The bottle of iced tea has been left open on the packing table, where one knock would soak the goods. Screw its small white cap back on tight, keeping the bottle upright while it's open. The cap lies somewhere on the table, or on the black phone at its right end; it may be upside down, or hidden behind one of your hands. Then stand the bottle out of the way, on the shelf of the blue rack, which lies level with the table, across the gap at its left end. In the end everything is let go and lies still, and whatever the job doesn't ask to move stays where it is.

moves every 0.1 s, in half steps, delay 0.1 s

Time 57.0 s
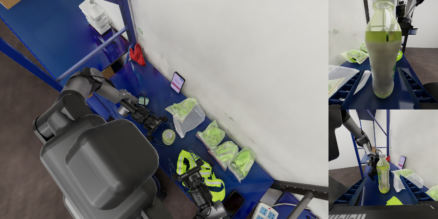C574 R516737262452504587588500548100e546675172 L507762282580509440440501420099e415699336

L506504497
hold
hold
hold
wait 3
L500500500499500499460
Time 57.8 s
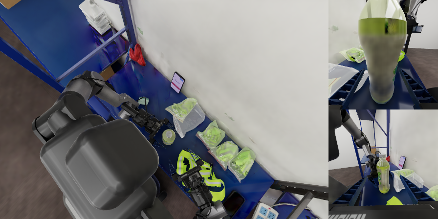C574 R516737262452504587588500548100e546675172 L509763280581509443442500418099e415702333

L500500500500500500460
L499500499500500500460
L500500500500500500460
L499500501500500500460
L499500501500500500460
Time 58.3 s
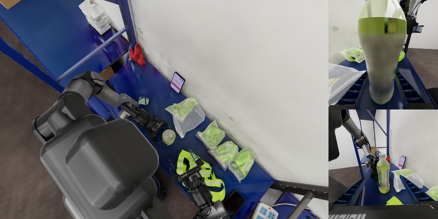C574 R516737262452504587588500548100e546675172 L509763280581509443442500418065e415702333

L500500500500500500460
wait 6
L500488500
L500476500
L500478500
L506470497
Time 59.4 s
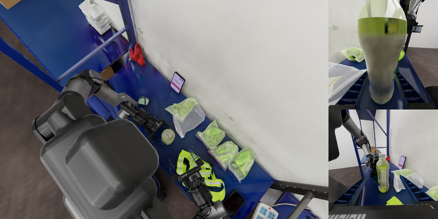C574 R516737262452504587588500548100e546675172 L508762281581511443442500418065e413700334

L506464497
L507458499
L507458499
L507462499
L509472497
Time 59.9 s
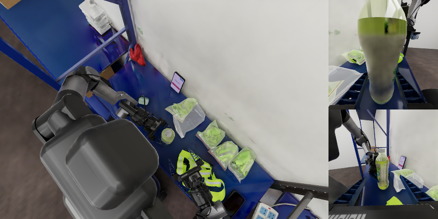C574 R516737262452504587588500548100e546675172 L507757281581511443443499418065e411697337

L509482497
L507486499
L507486499
L507486499
L509486497
L507490499
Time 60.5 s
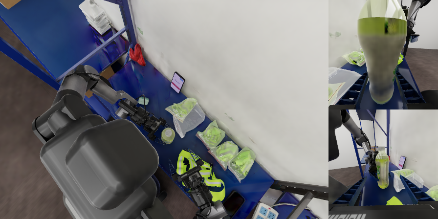C574 R516737262452504587588500548100e546675172 L508755281581511443443499418065e410696338

L504494499
L501496499
hold
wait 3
L506492500494498500490e500504497
L516472504482488496490e492514486
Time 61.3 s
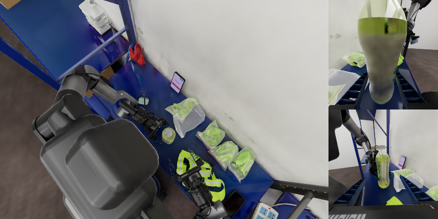C574 R516737262452504587588500548100e546675172 L509754281581510443443499418065e410697337

L527446516463472491490e476528467
L531428537446458488490e462540450
L528418574434442484490e451544433
L510426625428428481490e441546417
L476454672427416482490e432540405
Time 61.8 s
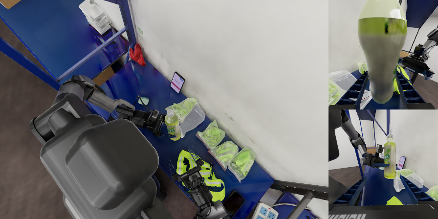C574 R516737262452504587588500548100e546675172 L516736293596481478472466410065e402704326

L425490711428404484490e427530395
L362526725434394487490e427518386
L300562713442388492490e429506385
L248584677452390500490e436492386
L220588629462396504490e442482392
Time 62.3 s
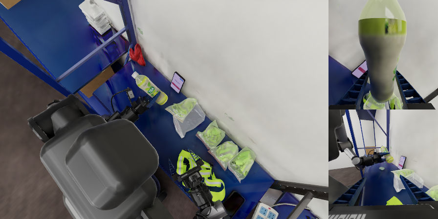C574 R516737262452504587588500548100e546675172 L485740347566483573534420450065e386710300

L218576578470406507490e453476403
L247558533477422511490e461474420
L303538505486442511490e472476440
L383520495493468507490e485484465
L456506495497490503490e492492486
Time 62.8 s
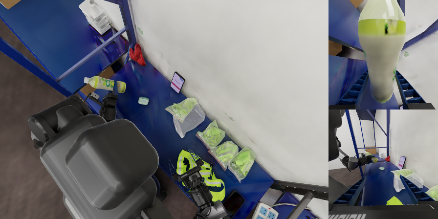C574 R516737262452504587588500548100e546675172 L424755362502504600556417503065e376705280

L493500499
hold
hold
hold
L494500508500500503490
L489502520500498503490
